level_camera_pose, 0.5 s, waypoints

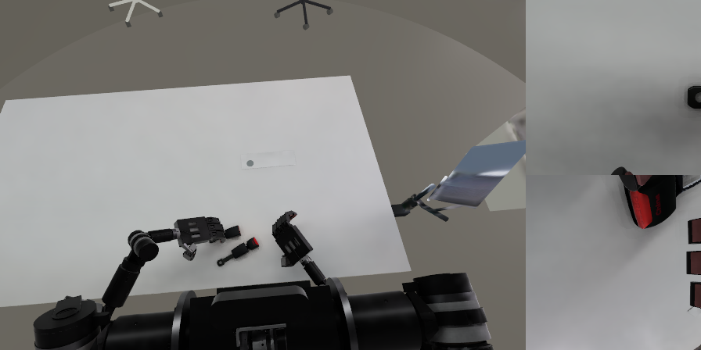R 106 1388 314, -62 75 22, 21 -12 97, 78, tips -28 90 163, -8 171 195, -12 194 170, -10 213 141. L -324 1345 255, 43 62 -66, -15 -67 -73, 117, tips -34 -92 163, 51 -217 211, 52 -242 184, 47 -262 153. Camera 1438, -2 91 42, 100 2 0
R527847329438575522521488597078t500500500i500500500m500500500r500500500 L419836314543562434485433427117t500500500i500500500m500500500r500500500

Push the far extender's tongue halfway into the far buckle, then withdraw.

R528853331439576522520488597057t499500499i485481483m483478482r483478484 L431838312553562442496433426117m499500500
